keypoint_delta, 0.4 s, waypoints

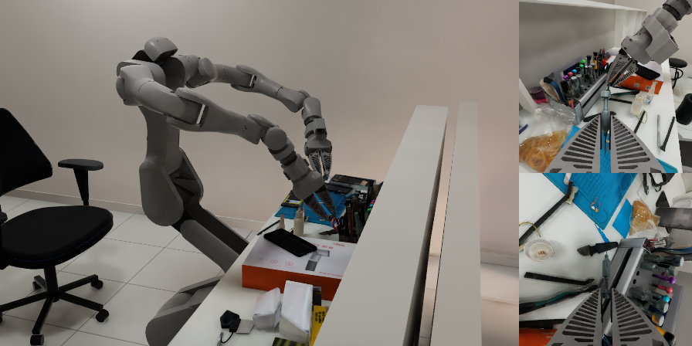R 230 753 1658, 57 82 6, 80 -57 20, 15. L 230 693 1871, 8 53 -85, -100 0 -9, 13. Camera 852, 0 34 94, 100 0 0

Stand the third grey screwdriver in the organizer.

R493480510551464502517479511 L500500500513500501487500499
